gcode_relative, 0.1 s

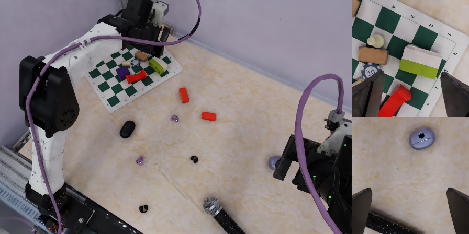R 372 -212 221, 59 11 -80, 17 -99 -1, 87. L 583 329 114, 66 3 -75, 2 -100 -2, 64. Camera 142 -5 753, 35 19 -92, 49 -87 1

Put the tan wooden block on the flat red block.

T2 G91 G1 X-0.4 Y11.6 Z1.2 A-0.2 B-0.3 C-0.7 S63.5
